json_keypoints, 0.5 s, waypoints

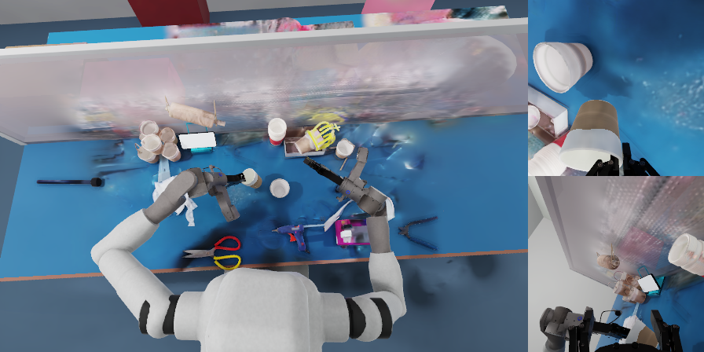R 454 -149 227, 53 84 7, 39 -18 -90, 69. L 417 91 103, 25 -45 -86, -25 82 -51, 5. Camera 137 -17 1119, 28 2 -96, 1 -100 -2
{"right": {"points": [390.5, -250.6, 218.5, 436.9, -141.5, 266.8, 472.0, -157.2, 186.7]}, "left": {"points": [386.5, 145.3, 206.3, 413.7, 101.5, 97.2, 419.9, 81.3, 109.7]}}

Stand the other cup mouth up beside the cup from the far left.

{"right": {"points": [390.0, -250.4, 218.4, 436.1, -141.3, 267.6, 471.5, -156.8, 186.1]}, "left": {"points": [368.0, 120.1, 196.1, 412.3, 92.5, 87.6, 405.5, 74.1, 91.3]}}
